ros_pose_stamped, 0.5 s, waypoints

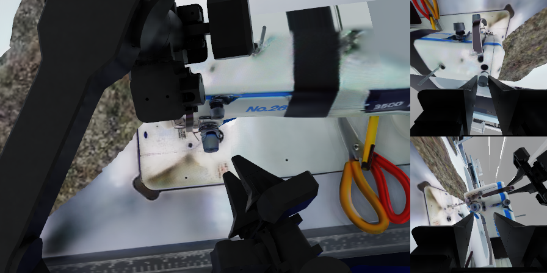R 275 -59 149, 91 40 -8, 19 -24 95, 38. L 405 -1 247, 34 -20 -92, 6 98 -19, 17. Camera 85 -1 847, 32 -4 -95, -11 -99 0
right_pose: {position: {x: 0.2753, y: -0.0591, z: 0.1494}, orientation: {x: 0.491, y: 0.548, z: 0.616, w: 0.282}}
right_gripper: {position: 0.0384}
left_pose: {position: {x: 0.4049, y: -0.0008, z: 0.2475}, orientation: {x: 0.011, y: 0.979, z: -0.101, w: 0.176}}
left_gripper: {position: 0.0173}

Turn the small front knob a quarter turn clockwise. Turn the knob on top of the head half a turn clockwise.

right_pose: {position: {x: 0.2752, y: -0.0576, z: 0.1295}, orientation: {x: 0.436, y: 0.597, z: 0.584, w: 0.336}}
right_gripper: {position: 0.0395}
left_pose: {position: {x: 0.4057, y: 0.0003, z: 0.2478}, orientation: {x: 0.161, y: 0.966, z: -0.071, w: 0.189}}
left_gripper: {position: 0.0099}
